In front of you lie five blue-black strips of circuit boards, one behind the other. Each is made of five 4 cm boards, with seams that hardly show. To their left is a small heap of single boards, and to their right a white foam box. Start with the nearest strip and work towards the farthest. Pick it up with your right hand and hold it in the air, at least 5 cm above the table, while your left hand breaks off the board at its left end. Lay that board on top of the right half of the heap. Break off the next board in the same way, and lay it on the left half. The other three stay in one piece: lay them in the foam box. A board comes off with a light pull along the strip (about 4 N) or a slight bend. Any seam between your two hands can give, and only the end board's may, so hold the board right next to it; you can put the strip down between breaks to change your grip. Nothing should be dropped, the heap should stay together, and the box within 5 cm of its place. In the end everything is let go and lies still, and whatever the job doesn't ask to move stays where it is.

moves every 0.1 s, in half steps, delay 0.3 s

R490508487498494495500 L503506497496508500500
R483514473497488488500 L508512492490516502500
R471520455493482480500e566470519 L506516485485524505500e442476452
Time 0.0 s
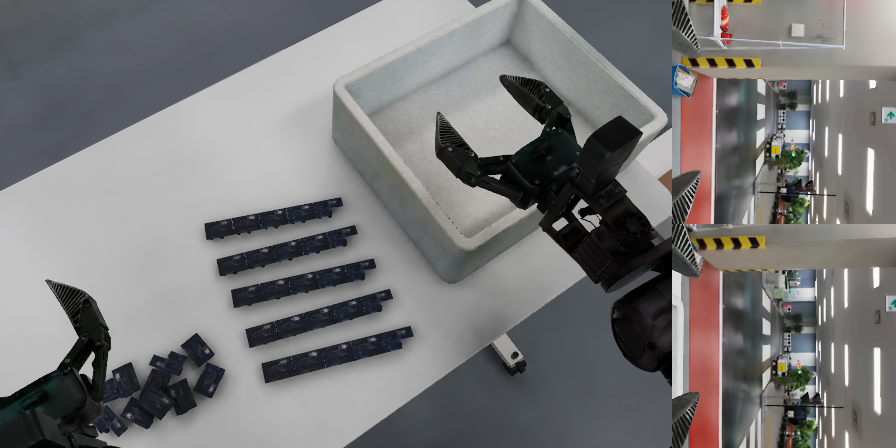C563 R537648375443497582582501558096e614646244 L414650310445495583584498555097e480650173

R464526446491478475500e576464526 L511520483482530506500e433468448
R458528439492472473500 L512520481480534507500
R458528439491472475500 L512522481480534507500
R460528440491474475500 L508520482480532507500
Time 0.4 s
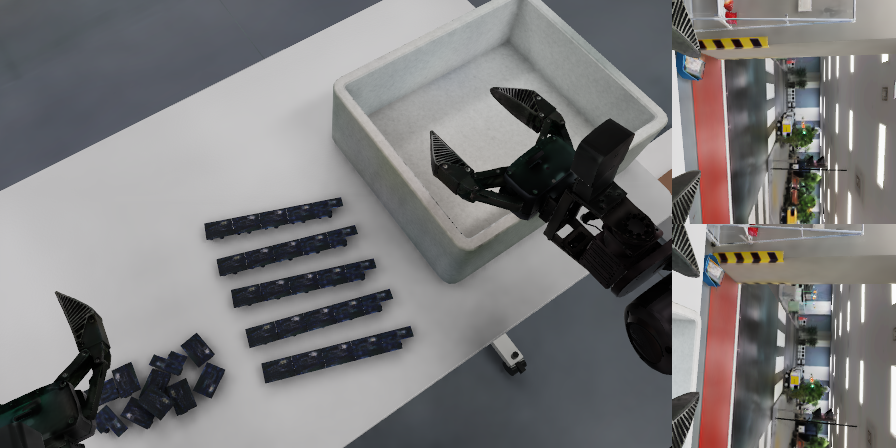C563 R532652368435509575575494566096e621643246 L417653308460503592592504540097e473647168

R459526437492474473500 L510522482481532505500
R461526438492474473500 L510520482481532505500
R460524440491474475500 L508524482480532507500
R458524441491474475500 L506522481480532507500
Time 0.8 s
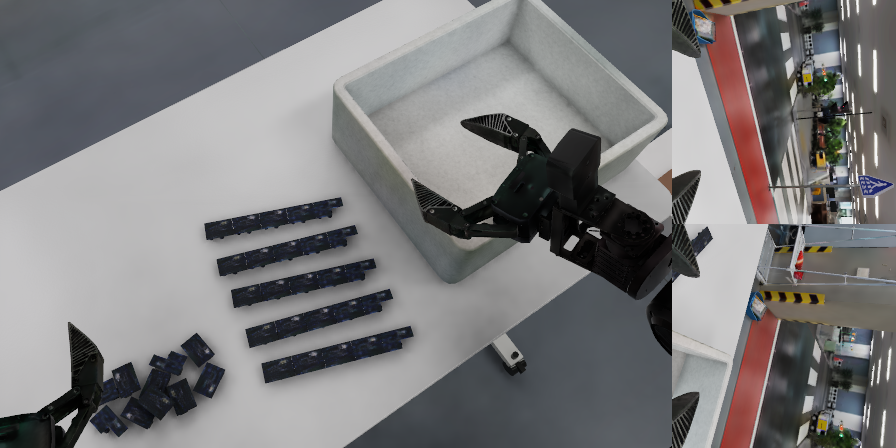C563 R524659356426528561560487579096e630637252 L421658305484515598598511515097e460639161

R458522441493474475500 L506522481480532507500
R458524441493474475495 L505520483482532506500
R458528441491474475495 L509522484481532505500
R472514464495482485495 L504516491488518503500
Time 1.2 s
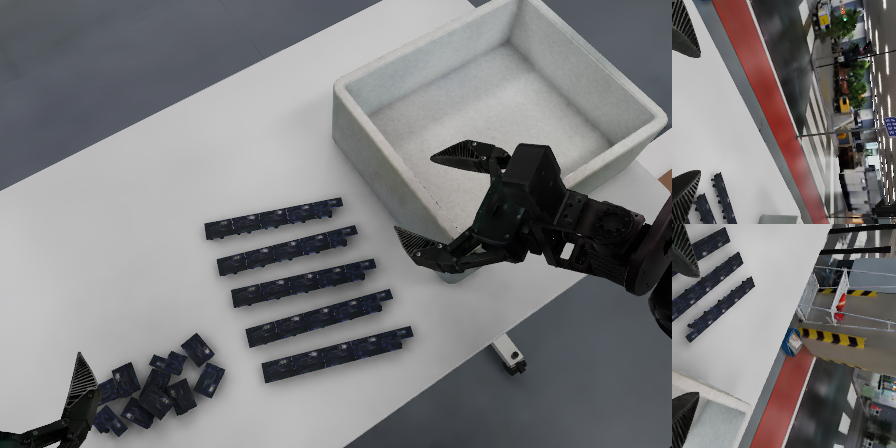C563 R517666344423546545542483589096e633634262 L424663301507529595598515489097e450632159

R471514466497484488489 L503512493490518504500
R469530454493480480491 L514522487483528504500
R472520462495484485493 L504514491488520503500
R471516466495484485487 L503512493490518504500
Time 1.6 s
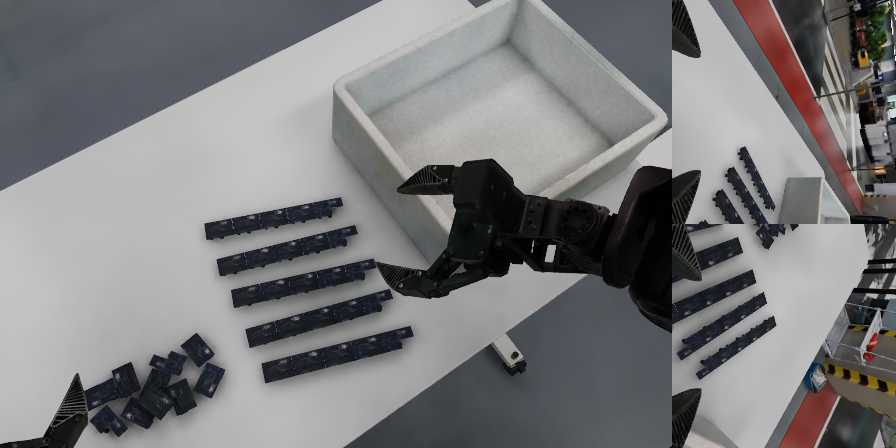C563 R512671335426559532527483595090e631633274 L426667299523539589594515470097e442627161

R470532453493480480489 L513522486483526504500
R473522467495482485491 L504514491488520503500
R474526465495482485486 L503512493490520504500
R472534458494480478489 L510520487485526505500
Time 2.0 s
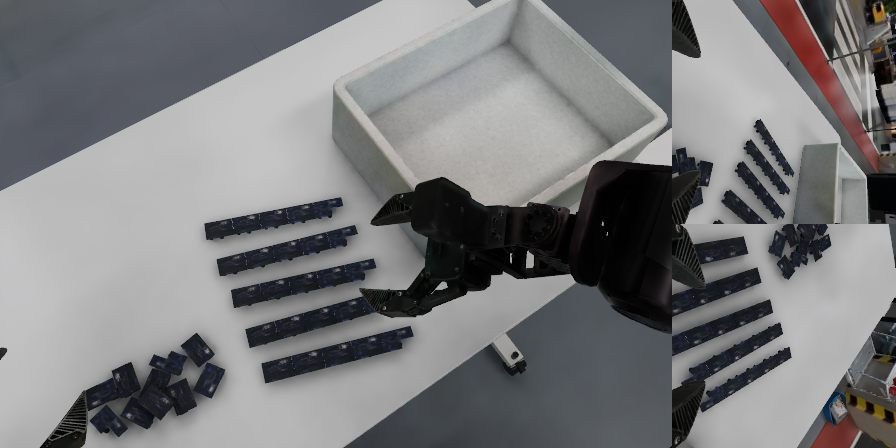C563 R506677326431570519512485598077e625633283 L429670296537548579587513452097e437624165

R475524466495484485491 L504514491488518503500
R471522466495484485486 L504512491488520503500
R472534458493482480488 L508520486485526505500
R472524464495484485491 L504512495490520502500
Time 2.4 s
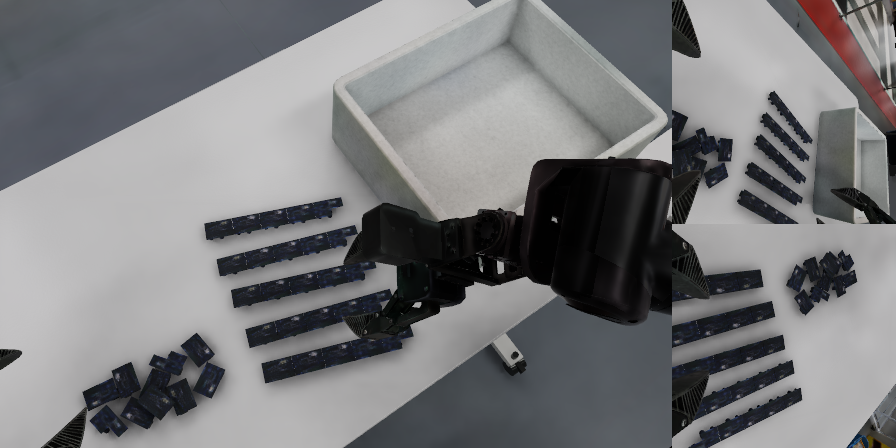C563 R502683318438578509499488599064e616633292 L430673294546555569579511439097e433622171

R477520473497486488486 L506512496490516502500
R480522474495488487488 L508512492490516502500
R479520474497488488491 L507510494490516502500
R483516480498490490500 L504510495493514501500
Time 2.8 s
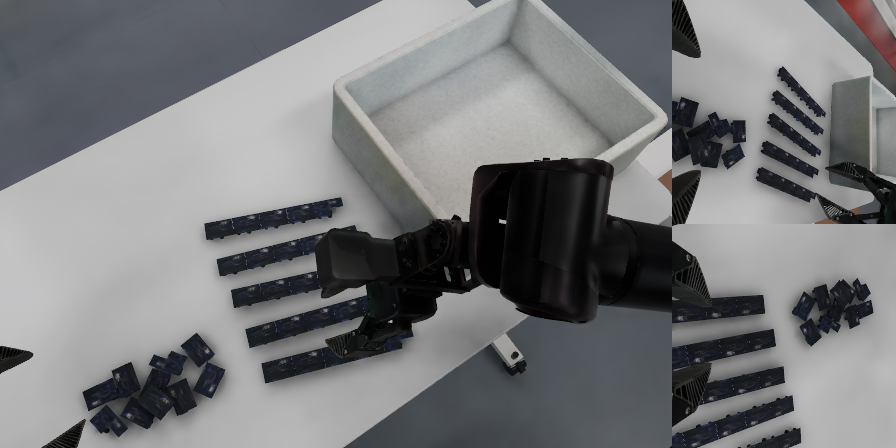C563 R497689311447585499487493599051e606632299 L431676291554562556568506427097e431622177

R488510486499492493500 L504506500496508500500
R491508490499494493493 L503506497496506500500
R491508490498496495494 L503506497496508500500
R491508490500496496495e482488516 L503506497497508501500
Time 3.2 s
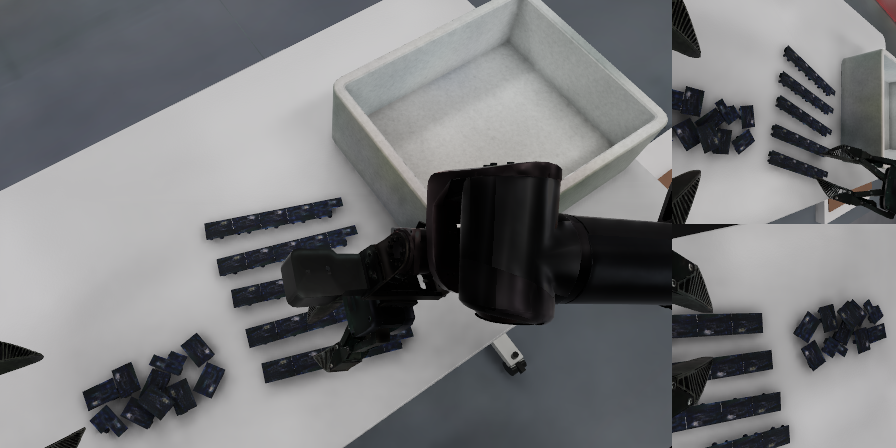C563 R494692307454589493480497598042e598631303 L433678290559566547561503420097e430621182

R493508491500496496500e483486519 L503506497497506501500
R493506495500494496500 L503506497496506500500
R494508493498496495500 L505504498496506500500
R494504493 L504502500
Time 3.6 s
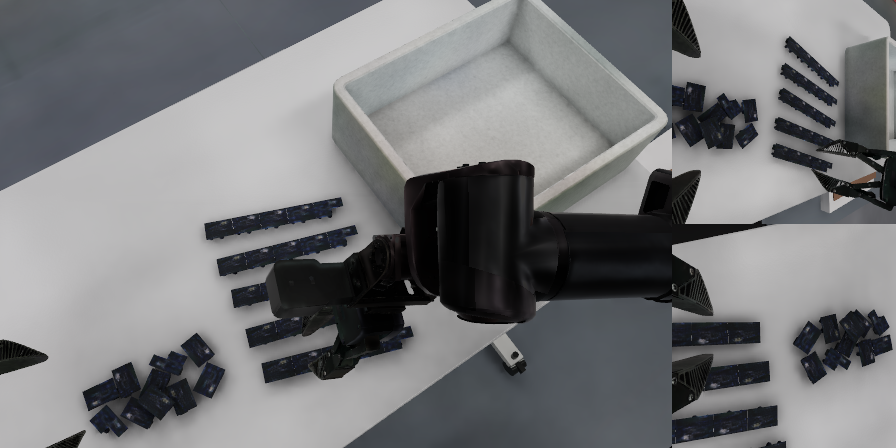C563 R493694304457590491477499597037e595630305 L433679289560567543557501418097e430621184

R497502497
hold
hold
hold
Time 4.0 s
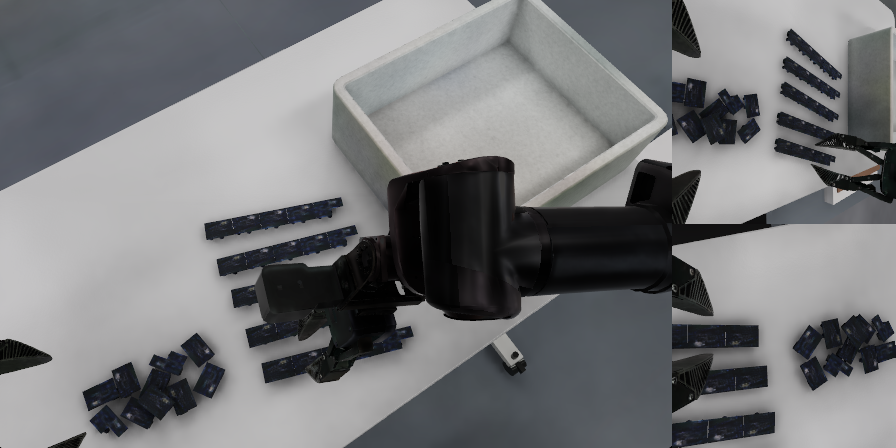C563 R492695304459591490475500597037e593629307 L433679289561568540555500416097e430622186

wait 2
R498518499 L522506505500506500492
R497538501 L545510510500510500492
R501546503 L567512515500514500480
R502540501 L573512518500516500483
R500534500 L571510517500516500488
R500528500 L570510514500514500482
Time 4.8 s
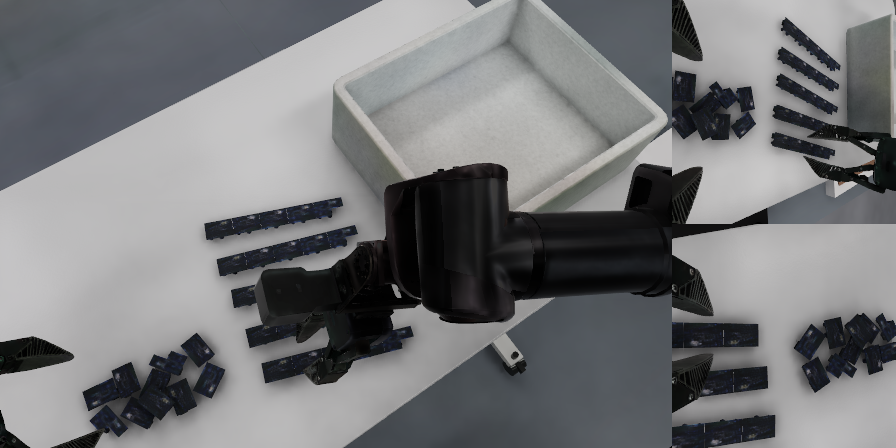C563 R492700304459591489475500597037e593630306 L441681291563568536550500413088e431623188

R503522499 L570510514502514501486
R502518501 L572512515503516499489
R502512501500498500463e502494505 L571512517501516498483
R502506501502498501463e501492507 L571514517500516500486
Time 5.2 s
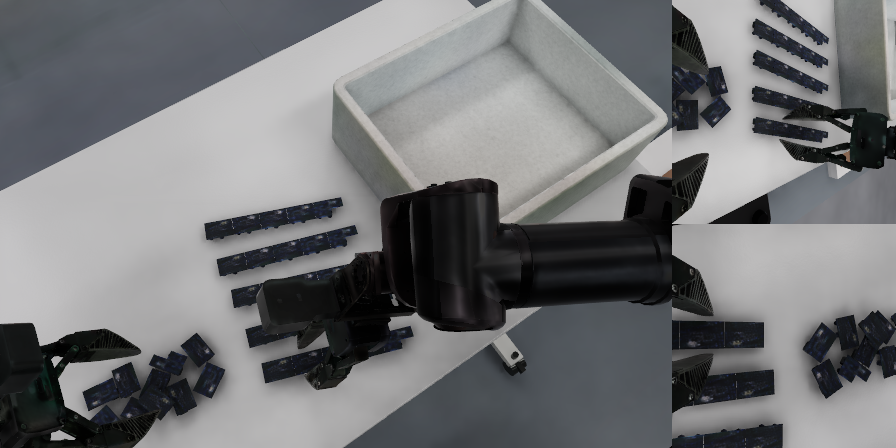C563 R492705304459591489475500597037e593631305 L455684294566569530541500409067e433626192

R502502505503500499473 L567512515500514500490
R501502503500500500475 L564510512500512500489
R501502503500500500475 L560510512500512500491
R502480501500500500475 L538506507500508500493
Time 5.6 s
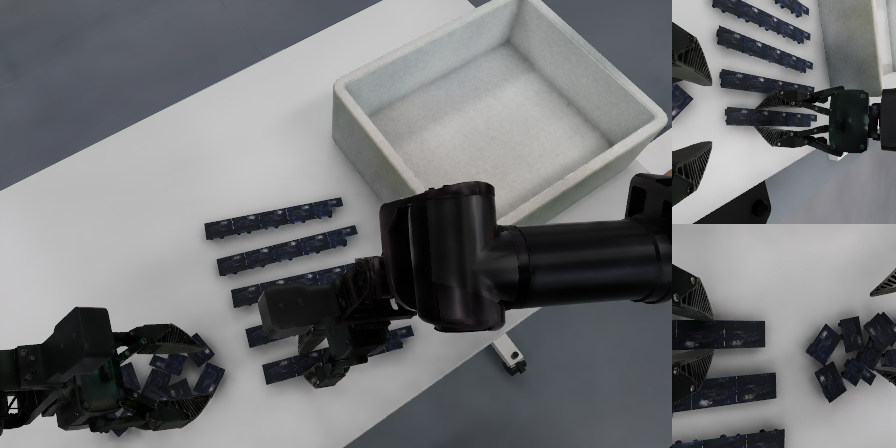C563 R492707304459591489474500597026e593630305 L469686297570568522531500405051e436629197

R502462501 L512502503
R497446501
R496448500
R496454498
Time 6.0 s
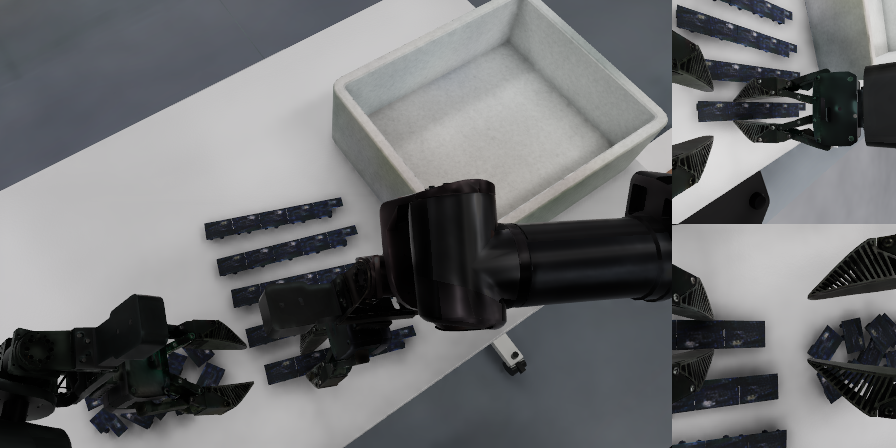C563 R492704303460591489474501597026e593629306 L477688298571568519525500403043e439631201

R498462499
R496474498
R496478498e496486514
R497480497e496484514
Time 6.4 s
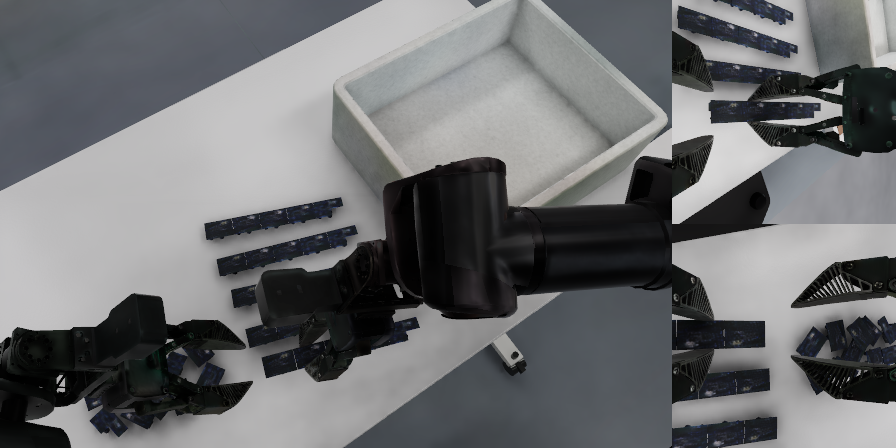C563 R492696303460591489474500597026e592628308 L476688298571568519525500403043e439631201

R500480504
R502484501
R500482500
R497482501
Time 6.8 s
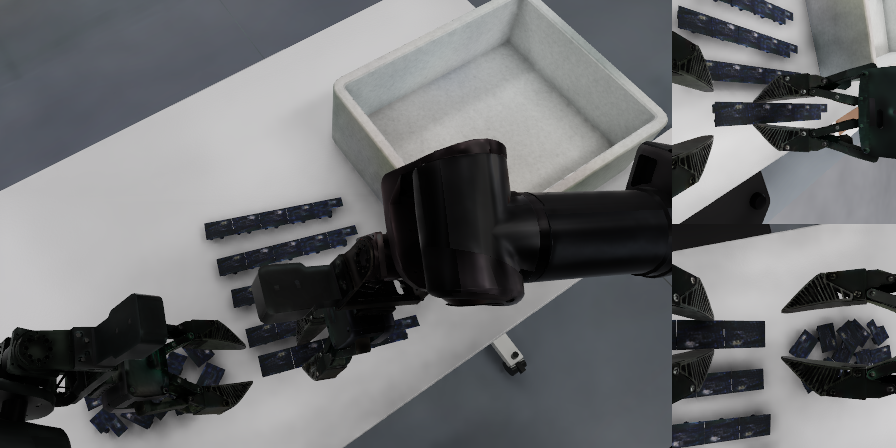C563 R492692302460591489474501597026e592626309 L476688298571568519525500403043e439631201

R497486501
R496492498e498488510
R498496499e501488509
R500498506
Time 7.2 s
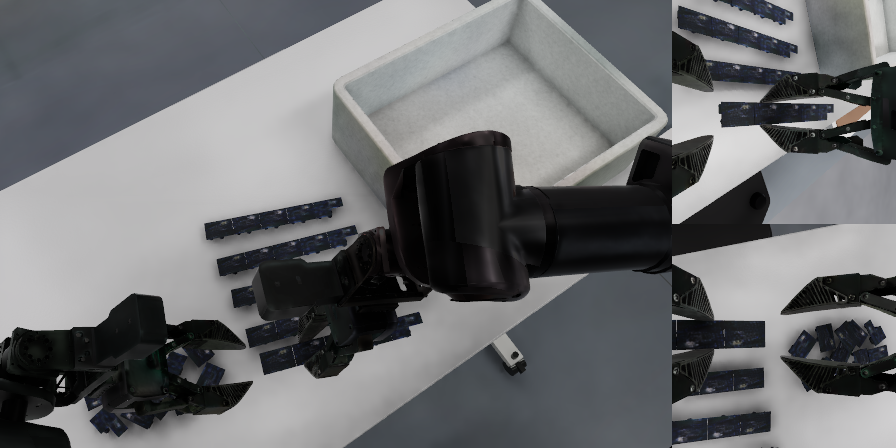C563 R492690303460591489474500597026e592625310 L476688298571568519525500403043e439631201

R500500504
hold
hold
hold
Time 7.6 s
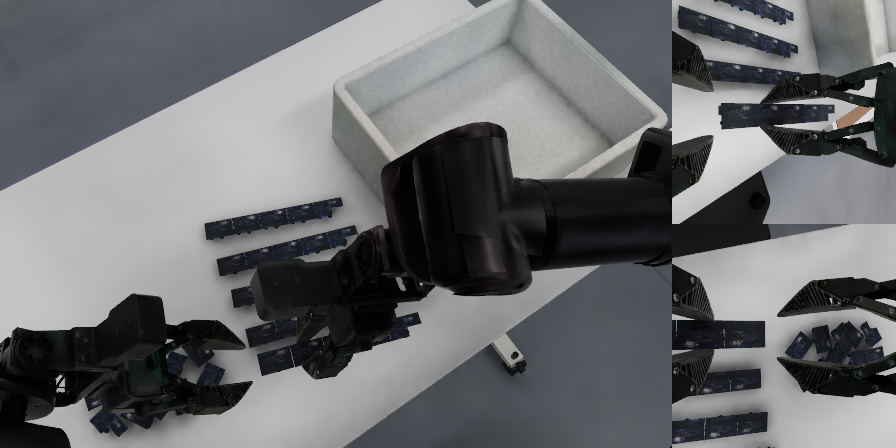C563 R492689302459591489474500597026e591624311 L476688298571568519526500403043e439631201

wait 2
L524504506
L547510511500498500500
L560510512
L553508509
L530504506501500498460
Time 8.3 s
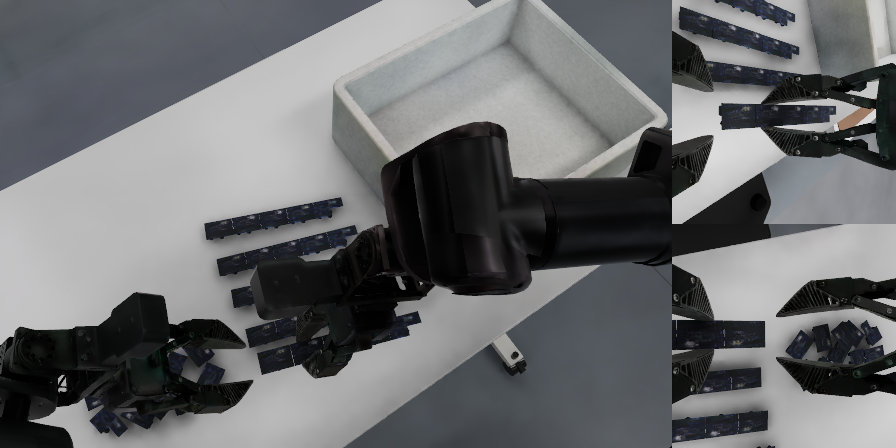C563 R492689302459591489474500597026e591624311 L479689300570569520527500404043e439632202

Re502484512 L516502503501500498460
Re502484512 L506502500500500500466
L506500502500500500474
L504500502500500500474
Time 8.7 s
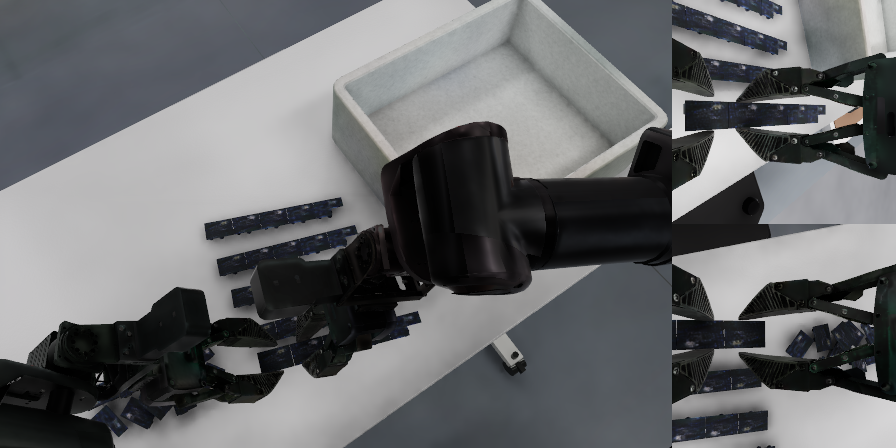C563 R492689303459591489475500597026e592624311 L485690301570568519527500404026e442633203

L504500500500500500474
L493500497
L481500494
R499522497 L452502495
